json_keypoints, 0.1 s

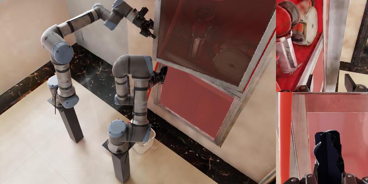R 602 -199 744, 96 0 -27, 0 -100 0, 36. L 550 -154 1138, 20 -86 -47, -97 -23 0, 55. Camera -538 -906 2253, 47 39 -79, 64 -77 0
{"right": {"points": [486.7, -198.8, 776.7, 602.2, -171.3, 743.8, 602.0, -227.2, 743.8]}, "left": {"points": [525.5, -51.0, 1193.9, 513.2, -162.7, 1137.6, 585.9, -145.7, 1137.6]}}

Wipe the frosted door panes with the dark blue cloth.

{"right": {"points": [498.2, -209.7, 776.9, 613.6, -200.2, 743.8, 613.5, -220.2, 743.9]}, "left": {"points": [521.4, -41.4, 1199.7, 503.4, -154.5, 1143.5, 587.2, -134.9, 1143.3]}}
